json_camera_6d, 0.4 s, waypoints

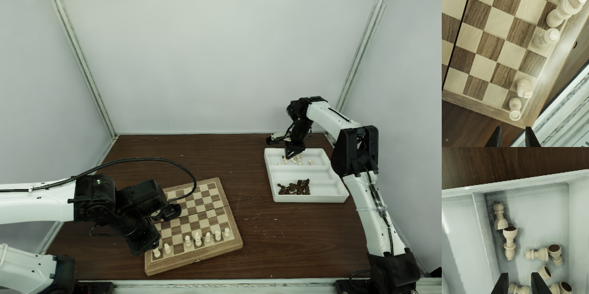R 285 34 890, -15 75 65, 13 -63 76, 23. L -184 259 568, 19 67 72, 62 49 -61, 22. Camera 656, -1 -78 -63
{"right": {"position": [0.285, 0.034, 0.890], "rotation": [-0.979, -0.203, 0.001, 0.132, -0.632, 0.764], "gripper": 0.023}, "left": {"position": [-0.184, 0.259, 0.568], "rotation": [0.763, -0.562, 0.320, 0.618, 0.490, -0.615], "gripper": 0.022}}

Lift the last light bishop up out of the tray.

{"right": {"position": [0.265, 0.036, 0.889], "rotation": [-0.970, -0.243, 0.018, 0.170, -0.623, 0.764], "gripper": 0.023}, "left": {"position": [-0.184, 0.258, 0.568], "rotation": [0.762, -0.562, 0.320, 0.619, 0.490, -0.614], "gripper": 0.022}}
